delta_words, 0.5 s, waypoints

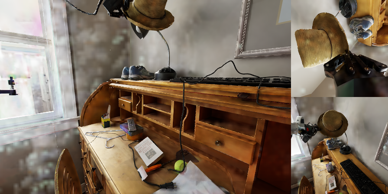R -103 -307 694, 35 25 90, -75 66 11, 5. Camera 458, 0 18 98, 100 -1 0

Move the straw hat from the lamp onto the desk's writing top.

R left 116 down 50 near 69 tipnear 9 cw 18 tipleft 5 close 5
